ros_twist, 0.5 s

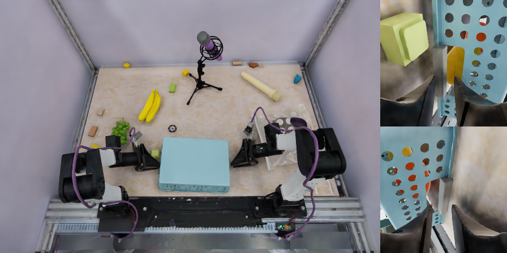R 181 -148 27, 2 88 -47, 6 -47 -88, 25. L 172 178 38, 24 -87 -42, -1 -44 90, 25. Camera -159 13 964, 48 3 -87, 0 -100 -3

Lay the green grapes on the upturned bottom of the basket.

right_twist: {linear: {x: 0.001, y: -0.040, z: 0.143}, angular: {x: 0.01, y: 0.00, z: 0.02}}
right_gripper: {position: 0.024}
left_twist: {linear: {x: 0.019, y: 0.044, z: 0.141}, angular: {x: 0.17, y: 0.01, z: -0.03}}
left_gripper: {position: 0.034}
